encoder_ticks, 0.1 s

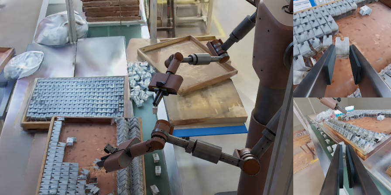R joints 124 -82 -117 -77 72 48 -41, 543 -1 176, 45 84 -29, 84 -51 -17, 4. L joints -128 -75 114 -73 -39 54 17, 781 344 166, 68 -39 -63, -52 -86 -3, 20. Camera 705 1507 1312, -6 -80 -59, -100 8 0
3460,1115,715,1169,2866,2593,1585,4,591,1196,3342,1218,1609,2659,2241,20

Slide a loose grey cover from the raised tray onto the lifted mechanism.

3431,1115,758,1216,3069,2574,1413,0,601,1227,3340,1150,1480,2715,2337,14
